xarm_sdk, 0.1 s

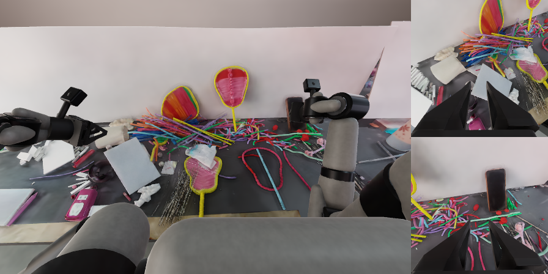R 550 -288 165, 74 -11 -66, -14 -99 1, 35. L 420 395 201, 65 -31 -70, -42 -91 1, 30. Base. Camera 66 61 535, 70 0 -71, 0 -100 0
right.set_servo_cartesian([549.5, -287.7, 164.5, 179.3, -48.3, -7.7])
right.set_gripper_position(333)
left.set_servo_cartesian([419.9, 395.0, 201.4, 179.2, -45.9, -24.3])
left.set_gripper_position(280)
base.move(0.0, 0.0, 0.0)

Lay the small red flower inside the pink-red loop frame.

right.set_servo_cartesian([549.5, -287.7, 164.7, 179.2, -48.4, -7.6])
right.set_gripper_position(343)
left.set_servo_cartesian([419.9, 395.0, 201.3, 179.2, -45.8, -24.4])
left.set_gripper_position(283)
base.move(7.0, 2.3, 0.0)
